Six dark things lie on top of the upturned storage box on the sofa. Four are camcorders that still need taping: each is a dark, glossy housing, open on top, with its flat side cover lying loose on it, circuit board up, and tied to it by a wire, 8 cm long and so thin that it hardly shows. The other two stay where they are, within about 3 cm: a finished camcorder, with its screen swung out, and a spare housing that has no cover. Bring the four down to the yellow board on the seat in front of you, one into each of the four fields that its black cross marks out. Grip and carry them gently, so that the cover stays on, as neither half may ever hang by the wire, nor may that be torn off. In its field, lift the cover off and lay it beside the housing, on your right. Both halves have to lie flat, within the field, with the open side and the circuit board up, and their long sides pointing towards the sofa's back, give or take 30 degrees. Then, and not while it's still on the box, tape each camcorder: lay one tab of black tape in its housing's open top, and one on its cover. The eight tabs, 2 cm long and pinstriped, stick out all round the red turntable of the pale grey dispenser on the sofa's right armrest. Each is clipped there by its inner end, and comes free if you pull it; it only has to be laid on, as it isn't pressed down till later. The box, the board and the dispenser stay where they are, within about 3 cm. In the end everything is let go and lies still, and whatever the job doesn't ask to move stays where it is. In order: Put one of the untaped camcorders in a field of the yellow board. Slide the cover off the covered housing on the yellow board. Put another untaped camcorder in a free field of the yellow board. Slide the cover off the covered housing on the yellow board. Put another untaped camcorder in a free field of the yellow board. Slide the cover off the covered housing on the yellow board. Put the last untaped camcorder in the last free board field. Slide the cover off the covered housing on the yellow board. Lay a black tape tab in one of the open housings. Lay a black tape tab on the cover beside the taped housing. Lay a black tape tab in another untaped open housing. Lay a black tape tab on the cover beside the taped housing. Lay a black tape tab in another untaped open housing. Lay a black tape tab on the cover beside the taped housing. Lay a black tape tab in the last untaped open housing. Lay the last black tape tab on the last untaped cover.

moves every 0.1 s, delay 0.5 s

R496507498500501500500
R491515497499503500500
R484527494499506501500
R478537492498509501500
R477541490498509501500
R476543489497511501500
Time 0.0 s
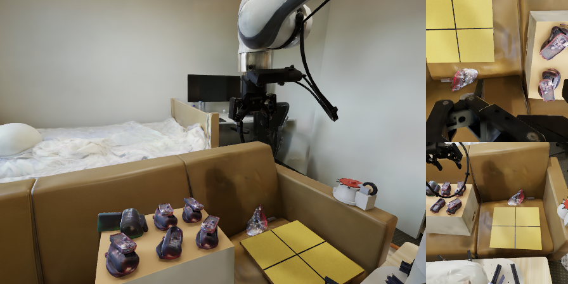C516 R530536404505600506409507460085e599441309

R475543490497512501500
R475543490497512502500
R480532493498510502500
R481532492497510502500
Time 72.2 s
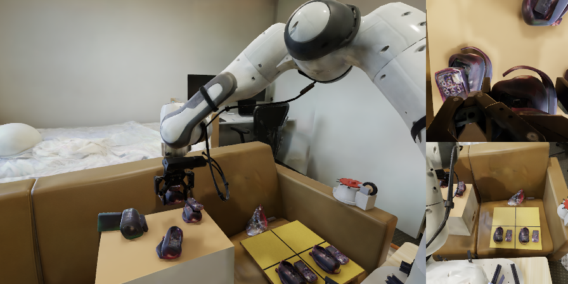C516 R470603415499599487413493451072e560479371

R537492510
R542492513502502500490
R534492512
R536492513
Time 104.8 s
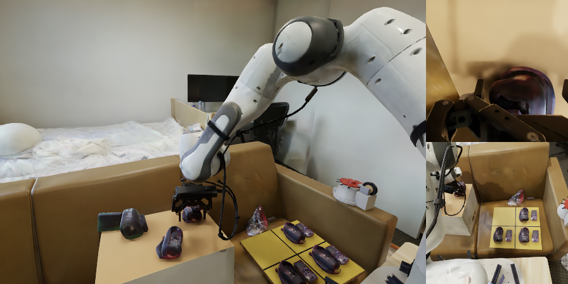C516 R480626420498600498401497483085e554484371

hold
R500501500500500500460
R500500500500500500460
R500500500500500500460
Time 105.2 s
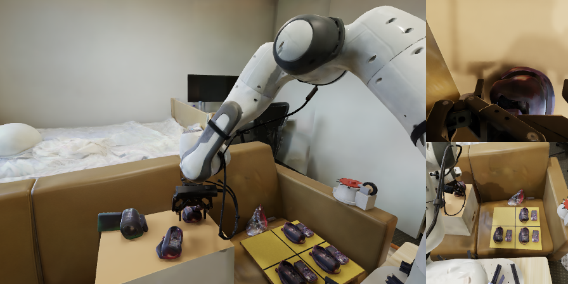C516 R480626420498600498402497483085e554483371

R500500500500500500460
R500500500500500500460
R500500500500500500460
R500494500500500500460
R500488501
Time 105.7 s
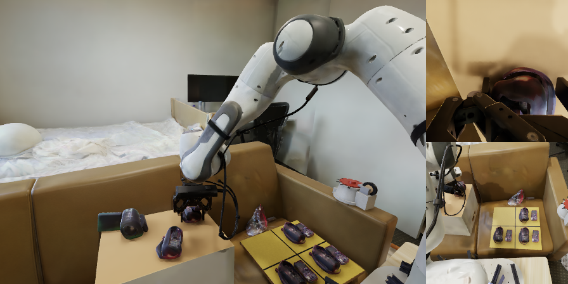C516 R480626420498600498401497483072e554483370

R501473501
R502459501
R504448499
R507442498
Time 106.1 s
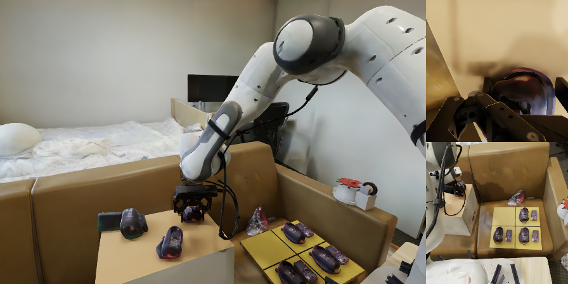C516 R480626420498600498401497483072e555483370

R517448498
R526457498
R538472499498498500490
R546484499499497500490
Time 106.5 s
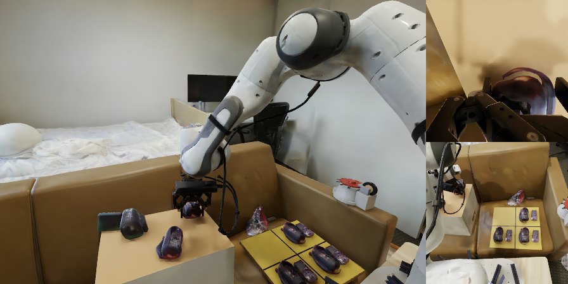C516 R480618421497600499401497483072e557479369

R546492499499497501490
R545495500500497502490
R543496502500497503490
R543496503501496503490
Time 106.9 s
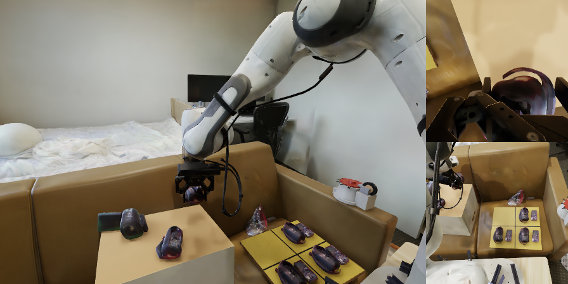C516 R486605423498600500401498484072e563470365

R530495502501497503490
R530494503502497503490
R532494504502497503490
R538495506502497503490
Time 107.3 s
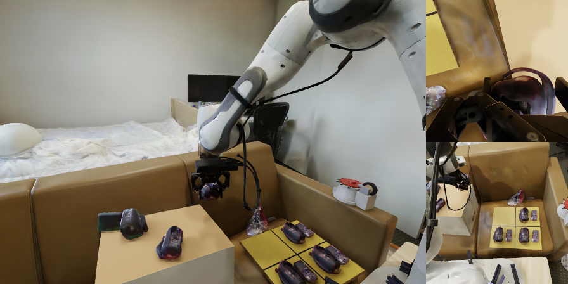C516 R501604424500600500402500482072e569465363

R531494507502497502490
R533496508502497502490
R534498508503497502490
R538501509503496503490
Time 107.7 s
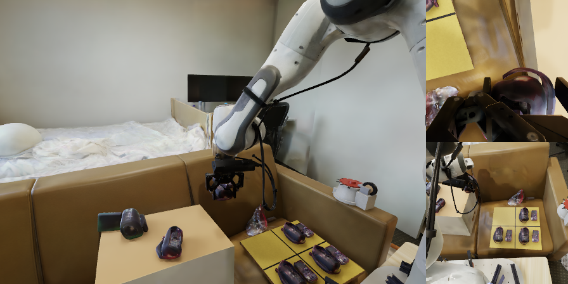C516 R513605424500600500402500480072e574461362

R530500508503497502490
R530506509503496502490
R529511509504496502490
R533516510504496502490
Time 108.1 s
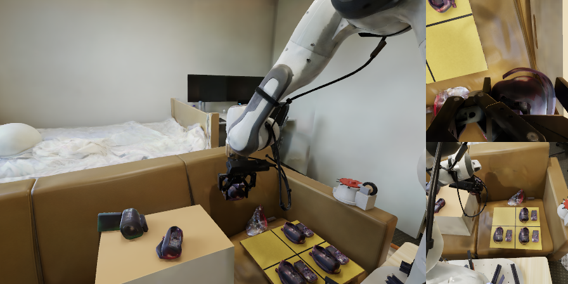C516 R524605426500600501402500479072e579459362

R525513509503496502490
R523521510503496501490
R520528511503496501490
R520537512504495502490
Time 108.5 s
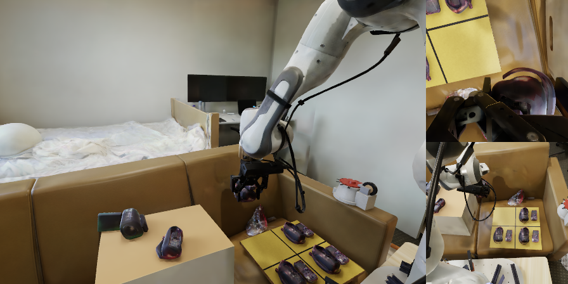C516 R535608426499600502403499478072e582458362

R514532511503496502490
R512537511503496502490
R510540511503496501490
R511545512503495501490
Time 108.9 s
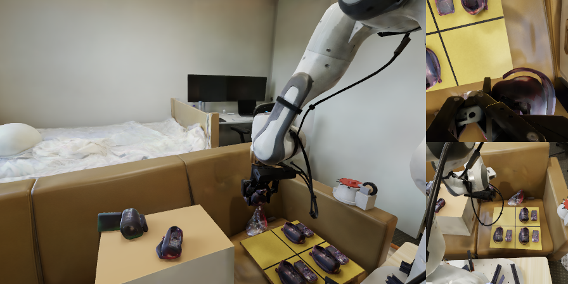C516 R545613426499600503403500476072e584459364

R507538512503496501490
R504541513503496501490
R502544515504496500490
R503549516504495500490
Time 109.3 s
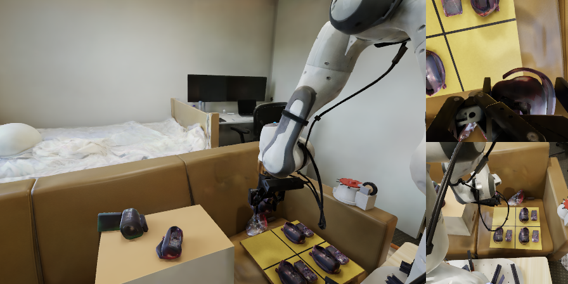C516 R551622426498600505403499475072e584464370

R501542516504495500490
R500545515504496500490
R500548516504496500490
R500553515504496500490
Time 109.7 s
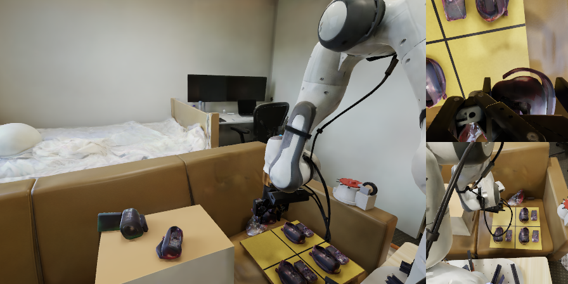C516 R555633425497600505404499473072e582471376

R499544515504496500490
R498546515504496500490
R498545516504496500490
R497544516503496500490
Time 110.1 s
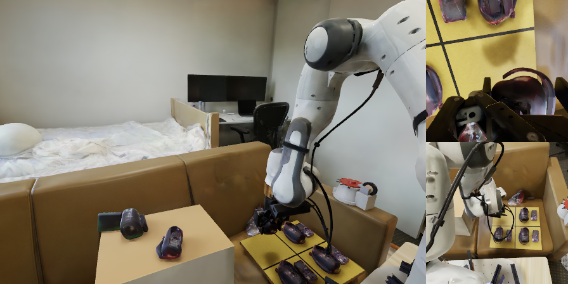C516 R557644425497600506404499472072e578480381

R497538516503497500490
R497534515503497500490
R498529515503497500490
R498526514503498499490
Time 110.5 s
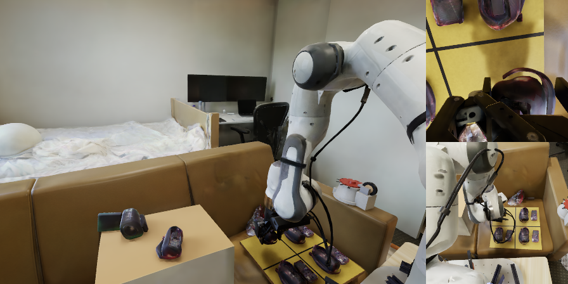C516 R558655424497600507405499470072e575490386

R498523514503498499490
R497520513503498500490
R497519513503498500490
R498518512503498500490
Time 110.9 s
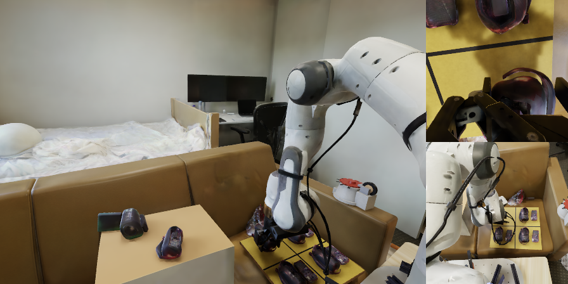C516 R557664425496600507405499469072e573498388

R498518512503499500490
R498518511503499500490
R498515511503499500490
R499513511503499500490
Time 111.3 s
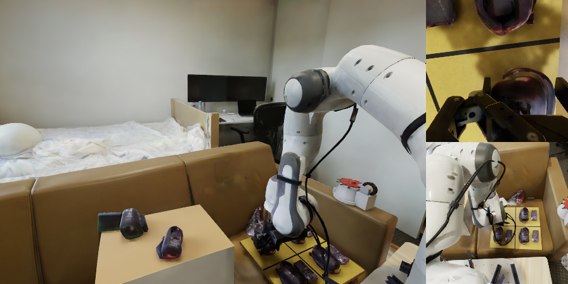C516 R557668425497600507405499469072e573503389

R499510511503499500490
R499509511503499499490
R499508511503499499490
R498508511503499499490
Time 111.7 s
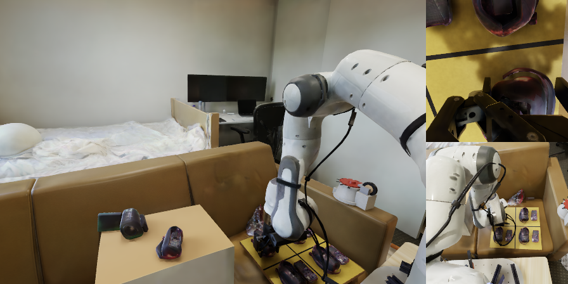C516 R557671425496600507405499469071e572505390

R498507509
R498506506
R500504503
hold
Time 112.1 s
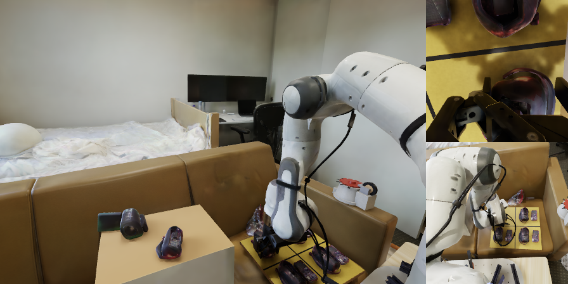C516 R557672427497600508405500468071e572507390

hold
R501498500
R500498499
R500498499
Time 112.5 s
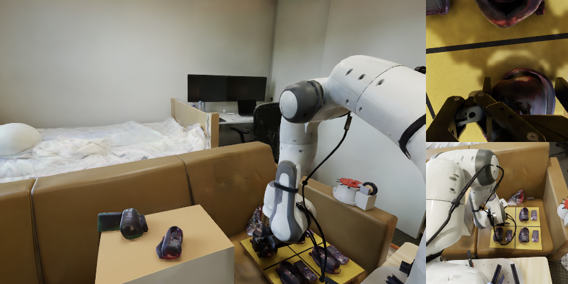C516 R557673428497599510405501468071e570508390

R500498499
R500498499
R500498499
R500498499
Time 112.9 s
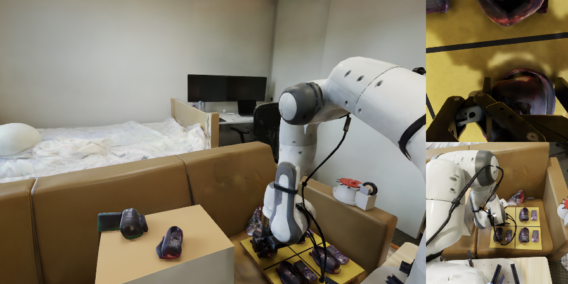C516 R557674429497599510405501468071e570509390

R500498499
R500498499
R500498499
R500498499
R500498499
R500498499
R500498499
R500498499500500501514
R500498498499500500514
R500498498499500500514
R500499498499500500508
R501500498
R501501498
R502493497
R502485496
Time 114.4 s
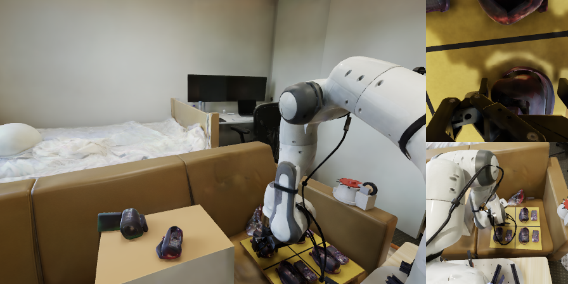C516 R557673429497599511405500468085e570509390

R503467494500498500500
R504451492500497500500
R502449498498490502500
R499453505497483504500
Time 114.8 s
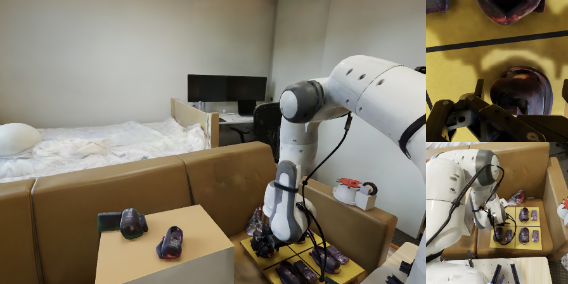C516 R557673428497599510405500468085e571507390

R497468517495478505500
R497482527495476506500
R495493534496475506500
R492502538496475506500
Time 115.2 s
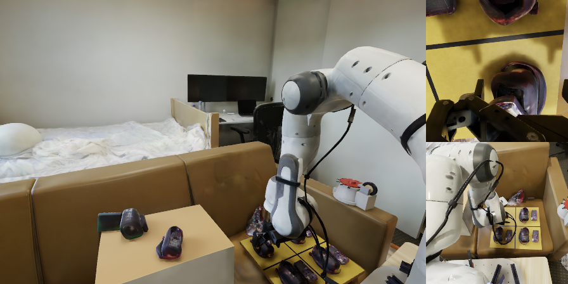C516 R556662427495599510407499463085e577499389

R491508531498482505500
R487517527498484505500
R486523522498486504500
R485526520498487504500
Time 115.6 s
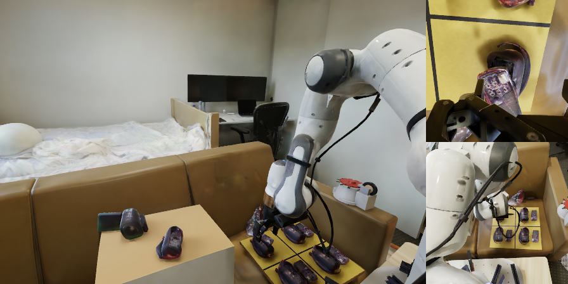C516 R555653432488599503417492445085e590492390

R488525520499490503500
R491525516499493502500
R494525511499496501500
R495525508
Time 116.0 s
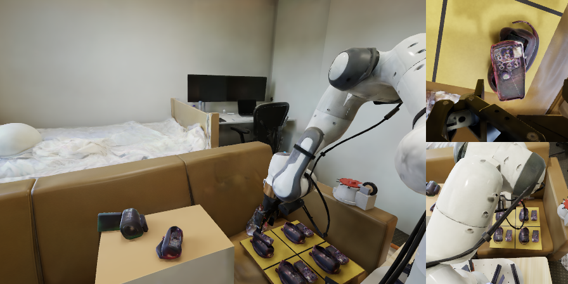C516 R554652439484599497430486430085e604495391

R495525506500498500500
R495524505
R496523505
R497520505
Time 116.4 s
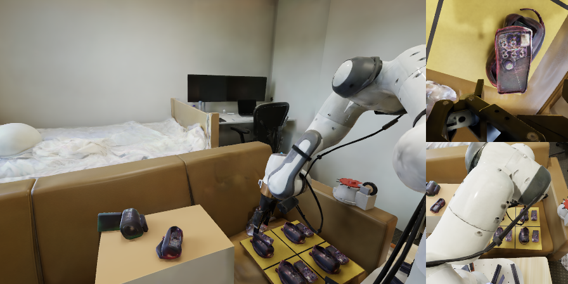C516 R551655442481598494437483424085e607501393

R497518506
R497516506
R498515505
R498514505
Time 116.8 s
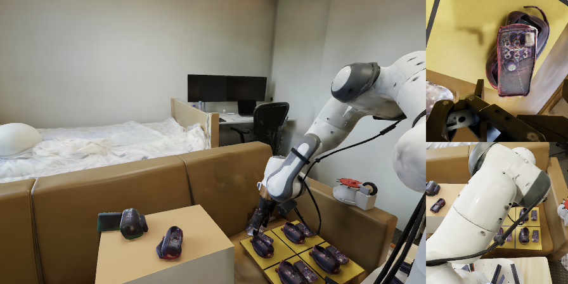C516 R551658442481598493438482423085e608504394

R498514504
R498513504
R499510503
R500506502
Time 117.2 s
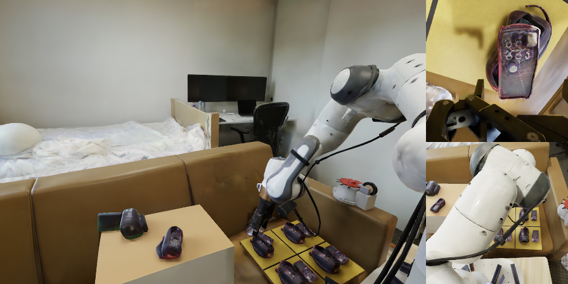C516 R550659443480598493439482423085e608506394

R501502501
R502499501
R502497500
R502497499
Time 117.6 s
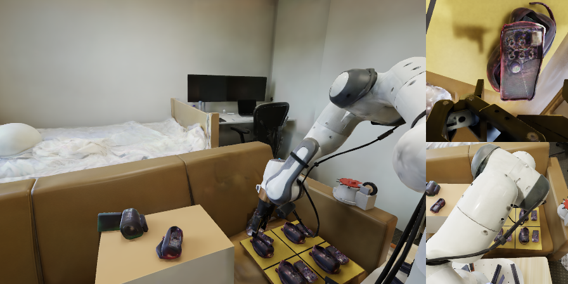C516 R549662443480598493439482422085e607508395

R502497498
R502497498
R501497498
R501497498
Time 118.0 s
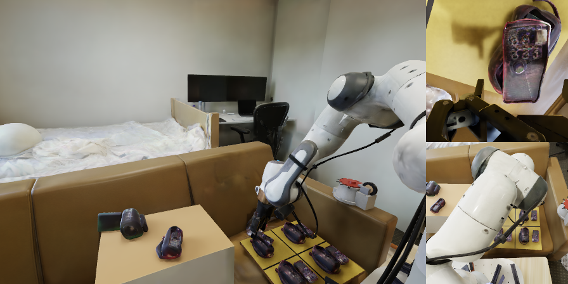C516 R549663444481598494438483423085e607510395

R501497498
R501497498
R501497498
R501498498
R501498498
R501499498
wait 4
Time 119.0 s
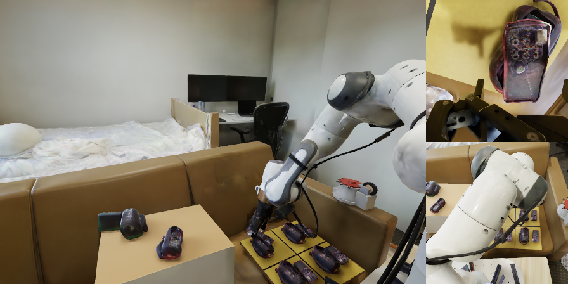C516 R550662444481598494438483423085e607509395

hold
R499500501500500501460
R499500501500500501460
R499500501500500501460
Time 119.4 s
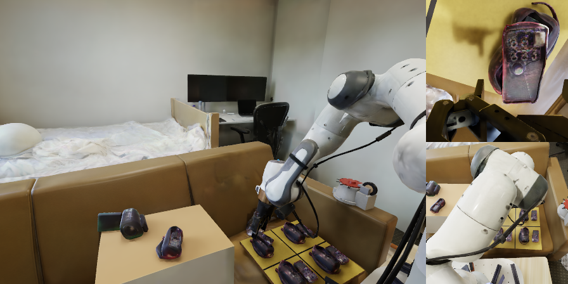C516 R550662444481598494438483423085e607509395

R499500501500500501460
R499500501500500501460
R499500501500500501460
R499500501500500501460
R499500501500500501460
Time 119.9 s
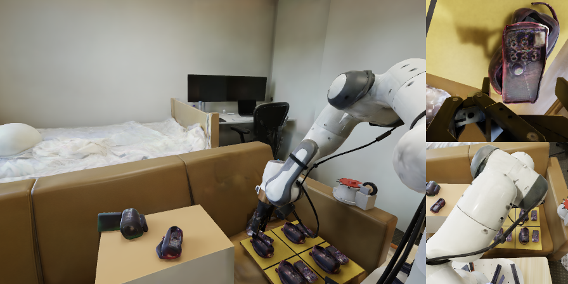C516 R550662444481598494438483423064e607509395

R499500500500500501460
R498500500500499501460
hold
hold
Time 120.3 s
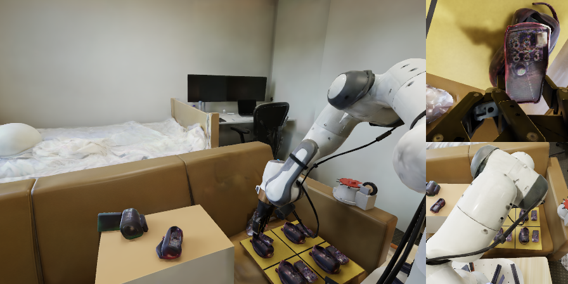C516 R550662444481598494438483423043e607509395

hold
hold
hold
R500502499
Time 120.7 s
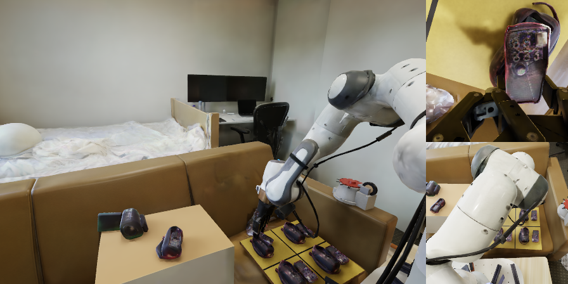C516 R550662444481598494438483423043e607509395

R500502499
R500502499
hold
hold
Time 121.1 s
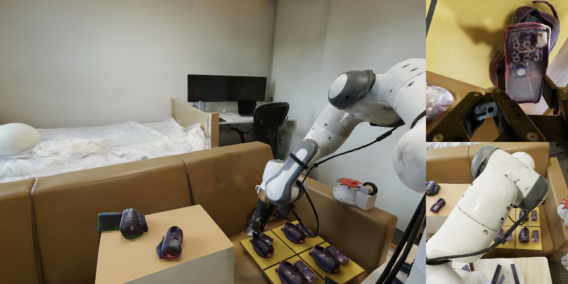C516 R550662444481598494439483423043e607509395

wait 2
R503496502500502499490
R506490503500503499490
R515491507500511496490
R524491511501518493490
R530492513501523490490
R532493514503526489490
R531493515504527488490
R529494515504527488490
R527499515504524489490
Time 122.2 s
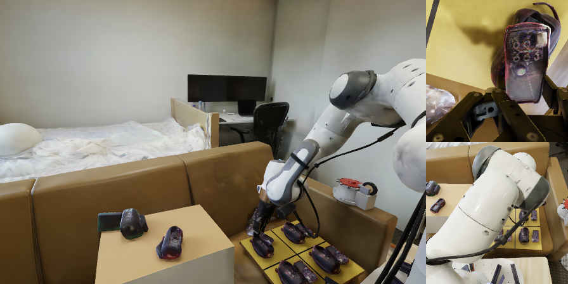C516 R552662445481598494434483427043e607508395

R523503515504521491490
R516503514504515493490
R509507513504510496490
R503510512504506498490
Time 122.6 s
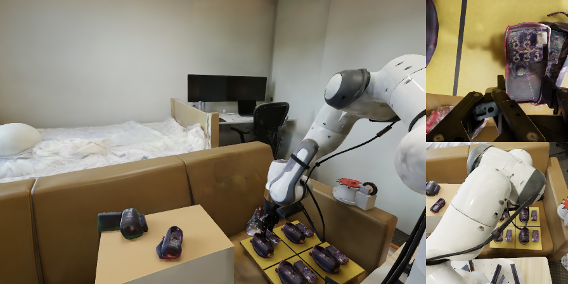C516 R562663448491600497417491446043e603506394

R500513511503504499490
R499515511503503499490
R499513511503503499490
R498511511504503499490
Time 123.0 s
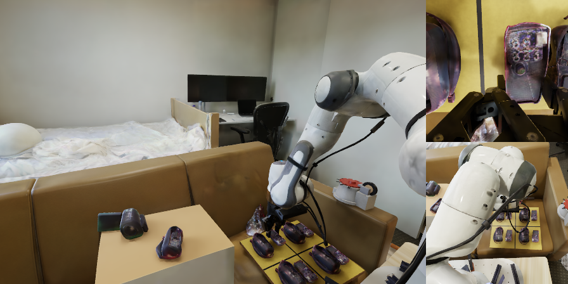C516 R568666449498600499409498460043e597506395

R498510512504502499490
R497510512504502499490
R497510512504502500490
R498508512504502500490
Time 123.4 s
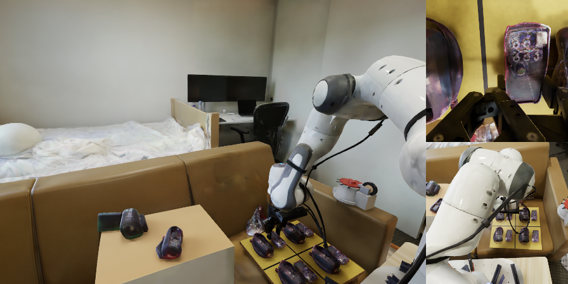C516 R569669448499600499408498461043e596508395

R499505511504502499490
R499502511503502499490
R499500511503502499490
R499500511503502499490
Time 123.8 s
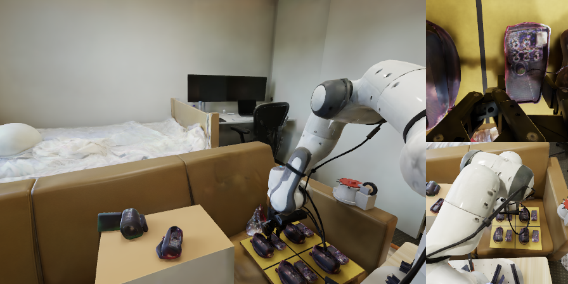C516 R569672449499600499408498461043e596511395

R498500511503502499490
R498500509503502499490
R498501506
R499501502
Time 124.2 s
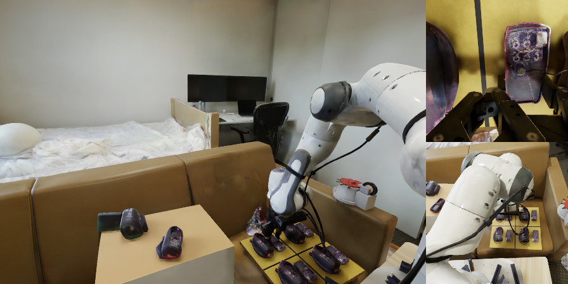C516 R569673449498600499408498461043e595513396

hold
hold
hold
hold
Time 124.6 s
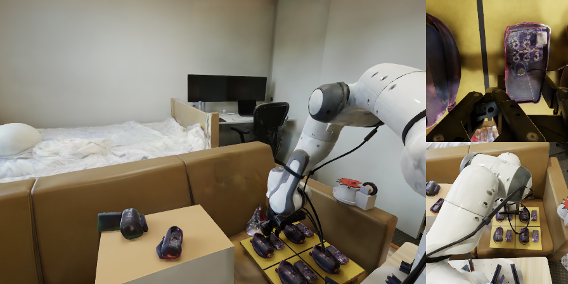C516 R568673451500600502407500462043e594513396

R500500500500500501514
R500500500500500501506
R500499500500500501506
hold
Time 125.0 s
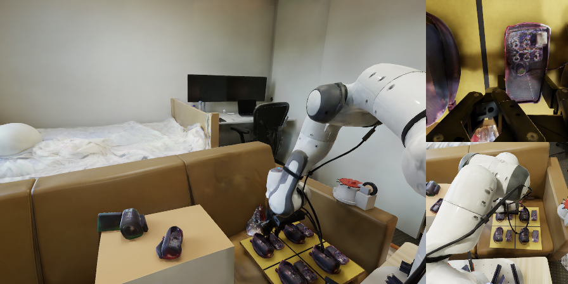C516 R568673451500600502407501463043e593513396

R502491499
R501483499
R501463499
R501444498
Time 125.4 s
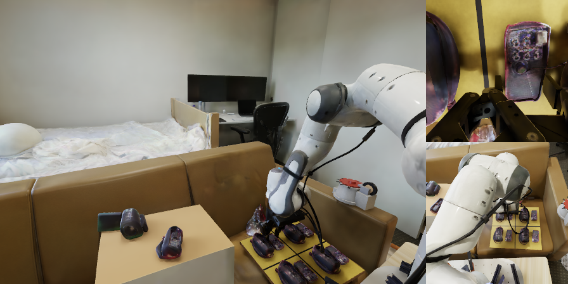C516 R568673452499600503407500463048e593513396

R511428498498501500500
R523419497496502499500
R536418496495502498500
R543419495494502499500
